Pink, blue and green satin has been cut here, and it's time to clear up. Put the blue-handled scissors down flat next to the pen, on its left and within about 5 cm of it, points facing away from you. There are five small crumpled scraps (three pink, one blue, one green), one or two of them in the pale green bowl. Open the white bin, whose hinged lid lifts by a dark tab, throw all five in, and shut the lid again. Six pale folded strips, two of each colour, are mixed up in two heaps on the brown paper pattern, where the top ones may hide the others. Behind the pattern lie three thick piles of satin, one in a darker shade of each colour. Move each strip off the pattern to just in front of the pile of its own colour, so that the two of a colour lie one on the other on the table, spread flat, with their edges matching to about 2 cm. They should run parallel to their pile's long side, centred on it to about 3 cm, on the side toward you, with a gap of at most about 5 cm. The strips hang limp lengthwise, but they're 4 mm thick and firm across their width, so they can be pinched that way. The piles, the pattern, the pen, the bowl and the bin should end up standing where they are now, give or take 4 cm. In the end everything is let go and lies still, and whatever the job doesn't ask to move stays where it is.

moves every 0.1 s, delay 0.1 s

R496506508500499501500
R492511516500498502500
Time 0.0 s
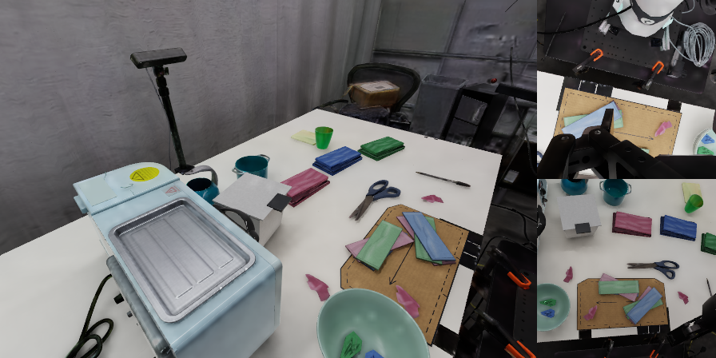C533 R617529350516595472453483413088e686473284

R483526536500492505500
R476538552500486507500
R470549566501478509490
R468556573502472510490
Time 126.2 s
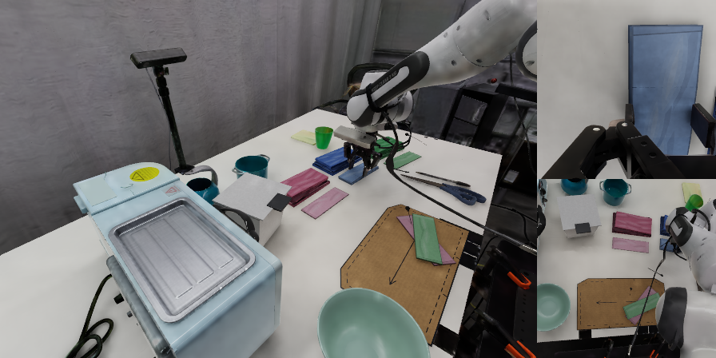C533 R580631458500600500437500578055e614507359

hold
hold
hold
R500499499499500500514
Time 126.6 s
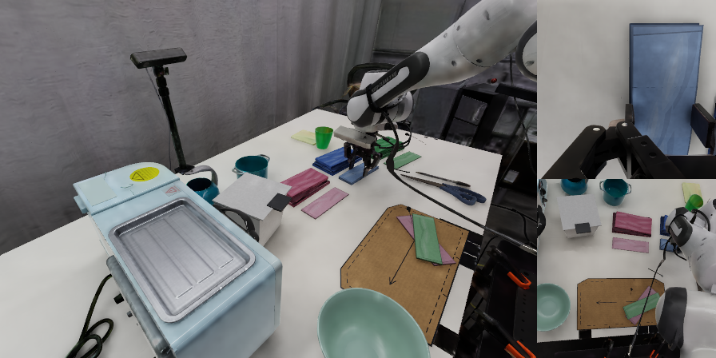C533 R581631458500600500437500578055e614507359

R500499499499500500513
R500499499499500500513
R501499499499500500507
R501489498
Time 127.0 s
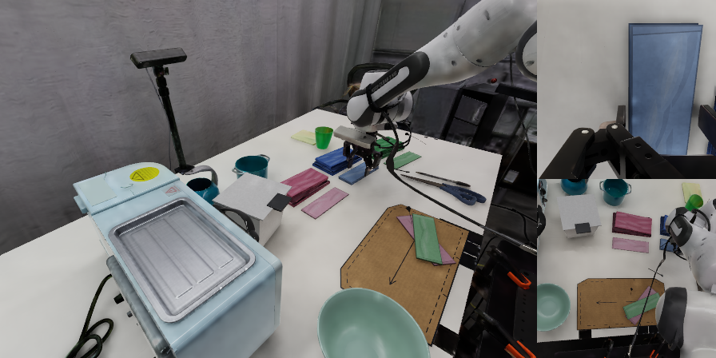C533 R581631458500600501437500578068e614507359

R501478498
R506462481499497500500
R511447462499495500500
R519447433499490500500
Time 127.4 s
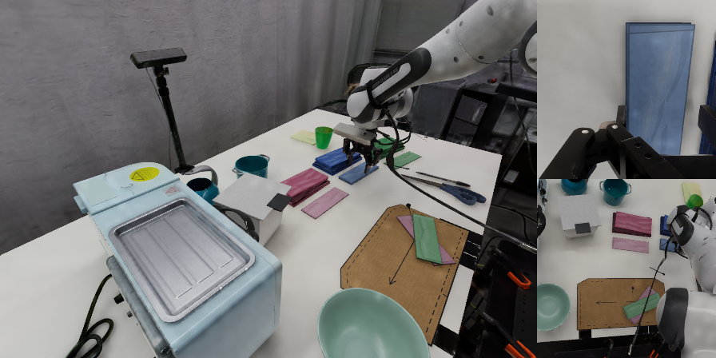C533 R580626458501600501436500577068e615504357

R524451408498487500500
R529464390498483501500
R532475383499480502500
R534486380499478503500
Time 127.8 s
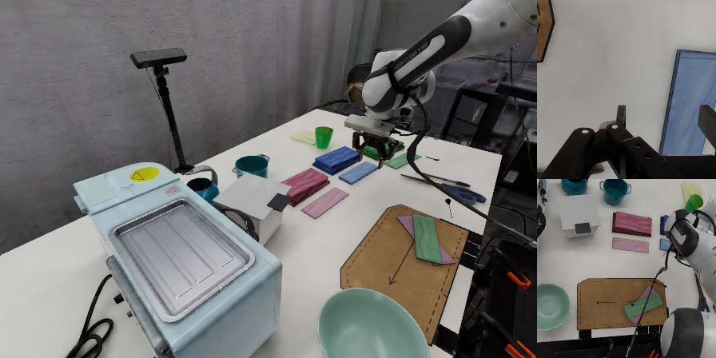C533 R584614440503600500429502570068e621488345

R535492379499477503500
R534498381500478504500
R533502383500478505500
R530511388500480505500
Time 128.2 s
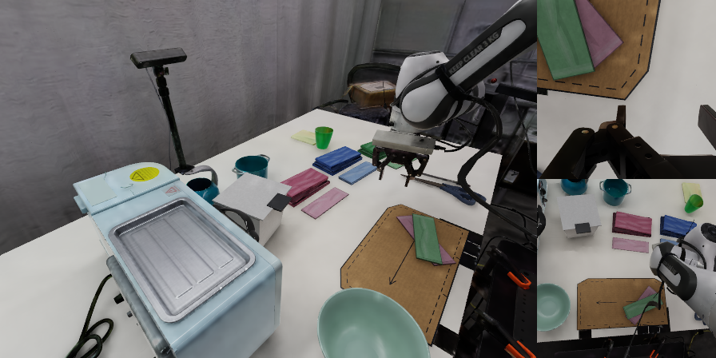C533 R592613410505600499416504555068e633475330

R528518393500482505500
R521529412500487505500
R515537431500492505500
R509535455500496504500
